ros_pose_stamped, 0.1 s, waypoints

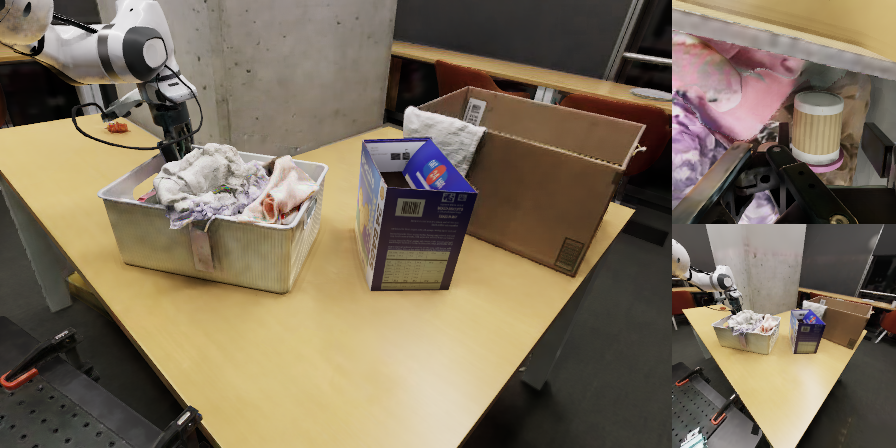R 740 307 135, 11 -7 -99, 83 56 5, 57. Camera 166 -428 543, 74 43 -52, 53 -85 6
pose: {position: {x: 0.7401, y: 0.3067, z: 0.1350}, orientation: {x: 0.470, y: 0.880, z: -0.004, w: 0.065}}
gripper: {position: 0.0571}

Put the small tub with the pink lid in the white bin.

pose: {position: {x: 0.7380, y: 0.3061, z: 0.2274}, orientation: {x: 0.468, y: 0.882, z: -0.004, w: 0.062}}
gripper: {position: 0.0883}
